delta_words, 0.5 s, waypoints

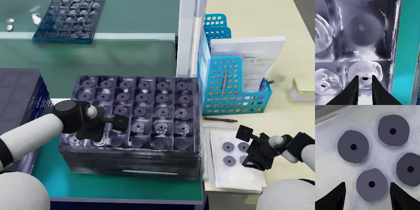R 292 886 498, -40 89 19, 45 1 89, 50. L -190 780 514, 7 99 8, -8 9 -99, 15. Camera 949, -1 77 64, 100 1 0

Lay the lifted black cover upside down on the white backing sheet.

R left 19 up 116 near 8 tipaway 8 tipleft 31 open 5 L right 62 up 73 near 4 tipnear 7 cw 3 tipright 30 close 5
